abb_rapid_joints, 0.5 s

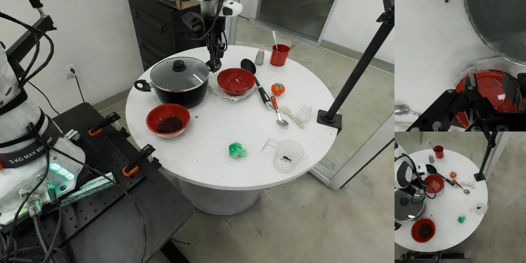R joints 13 34 -13 -109 1 139 30, 612 -12 171, -7 -11 -99, 48 87 -13, 39. Camera 61 -467 594, 45 47 -75, 69 -72 -4
MoveAbsJ [13.1,34.0,-13.3,-109.2,1.4,139.0,29.9], vmax, fine, tool0;
g_MoveTo 38.6;

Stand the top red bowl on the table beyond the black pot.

MoveAbsJ [9.0,46.9,-14.8,-93.0,0.2,133.8,28.3], vmax, fine, tool0;
g_MoveTo 30.6;
